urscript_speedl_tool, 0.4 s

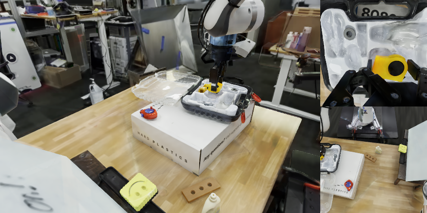R 216 342 751, 0 100 1, -51 1 -86, 66. Camera 538, -1 50 87, 100 3 0

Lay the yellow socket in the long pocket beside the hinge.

speedl(in_tool([-0.012, -0.012, 0.001, 0.00, 0.00, -0.03]), a=5)
rq_move(179)
